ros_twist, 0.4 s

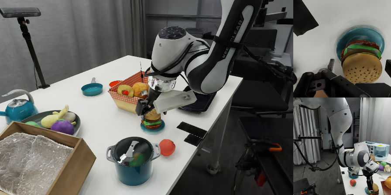R 539 -196 45, 17 -26 -95, 83 55 0, 88. Camera 482 397 459, 12 -87 -48, -99 -13 -2

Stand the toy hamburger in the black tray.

twist: {linear: {x: 0.001, y: 0.000, z: 0.001}, angular: {x: 0.00, y: 0.00, z: 0.00}}
gripper: {position: 0.088}
